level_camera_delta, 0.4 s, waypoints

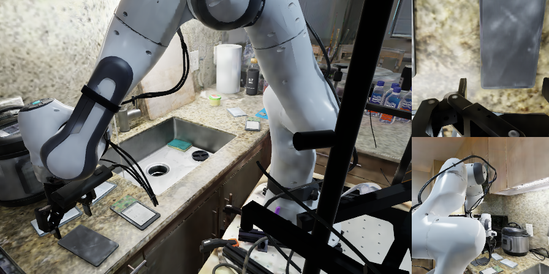R -348 545 524, 0 100 -2, -49 -1 -87, 89. Camera 577, 0 47 88, 100 0 0

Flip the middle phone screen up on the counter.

R687486535502514500499
